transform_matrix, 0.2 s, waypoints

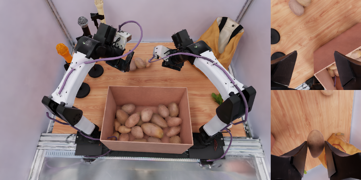R 346 -131 238, 43 35 -83, 90 -19 38, 42. L 289 134 307, 45 -37 -81, -58 -82 6, 91. Camera -200 15 947, 48 6 -88, 3 -100 -5
right matrix: 0.022 0.905 0.425 0.346 0.916 -0.189 0.353 -0.131 0.400 0.382 -0.833 0.238; gripper: 0.042
left matrix: 0.680 -0.577 0.452 0.289 -0.442 -0.815 -0.375 0.134 0.585 0.055 -0.809 0.307; gripper: 0.091

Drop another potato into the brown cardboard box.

right matrix: 0.105 0.897 0.429 0.273 0.863 -0.296 0.408 -0.113 0.494 0.327 -0.806 0.314; gripper: 0.000
left matrix: 0.663 -0.597 0.451 0.342 -0.435 -0.798 -0.417 0.133 0.609 0.080 -0.789 0.275
